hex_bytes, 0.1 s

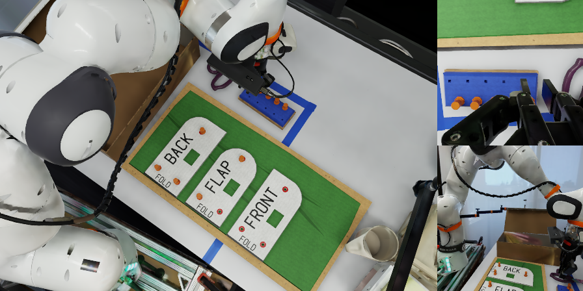R 23 949 434, -11 98 -14, -79 0 61, 22. Camera 1051, -5 96 28, 100 5 0

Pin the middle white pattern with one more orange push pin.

7B880A8347F87F8809C25
